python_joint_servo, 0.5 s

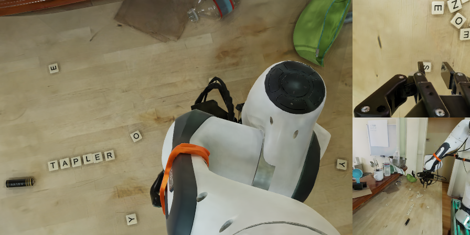R joints 8 -3 -36 -152 -4 150 60, 379 -194 65, 1 -1 -100, 100 10 1, 30. Camera 219 -35 893, 28 -4 -96, -13 -99 0
arm.servo_j([0.140, -0.056, -0.621, -2.649, -0.068, 2.619, 1.043])
arm.gripper.move(0.030)

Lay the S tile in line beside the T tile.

arm.servo_j([0.124, 0.084, -0.620, -2.605, 0.121, 2.668, 0.836])
arm.gripper.move(0.031)
